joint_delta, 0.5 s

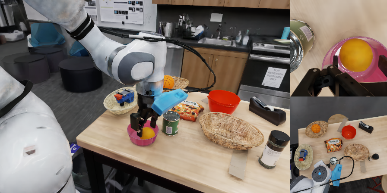R joints -21 -25 14 -164 11 138 -97, 337 -50 52, -2 2 -100, -99 17 3, 69. Camera -99 -320 482, 73 47 -49, 55 -84 2

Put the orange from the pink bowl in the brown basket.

R501518508481499551512499
